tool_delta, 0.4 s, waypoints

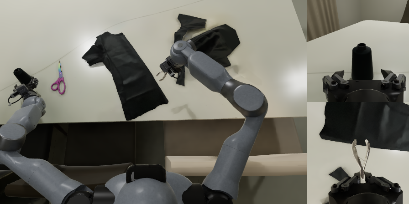R 80 1098 694, -12 93 33, -61 -33 72, 11. L -742 1190 678, -53 42 74, 81 1 58, 89. Camera 1259, -1 91 41, 100 1 0

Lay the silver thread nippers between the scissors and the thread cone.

R597575466484497484489 L500500500500500500501
